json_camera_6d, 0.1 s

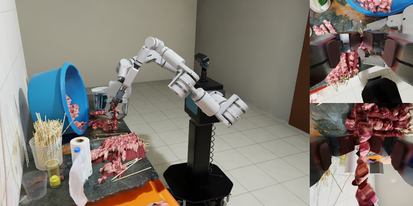R -264 111 1789, -9 90 -42, 99 5 -11, 17. L -256 -2 1751, -51 81 30, 2 -34 94, 13. Base. Head 0 26. Camera 1640, 0 -94 -34
{"right": {"position": [-0.264, 0.111, 1.789], "rotation": [0.080, 0.426, 0.901, 0.993, 0.046, -0.110], "gripper": 0.017}, "left": {"position": [-0.256, -0.002, 1.751], "rotation": [-0.859, -0.486, -0.159, 0.017, -0.337, 0.941], "gripper": 0.013}, "base": [0.000, 0.000, 0.000], "head": [0.000, 0.459]}

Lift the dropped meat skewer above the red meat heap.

{"right": {"position": [-0.264, 0.111, 1.789], "rotation": [0.078, 0.427, 0.901, 0.993, 0.047, -0.109], "gripper": 0.018}, "left": {"position": [-0.256, 0.003, 1.752], "rotation": [-0.865, -0.477, -0.157, 0.015, -0.338, 0.941], "gripper": 0.013}, "base": [0.000, 0.000, 0.000], "head": [0.000, 0.459]}
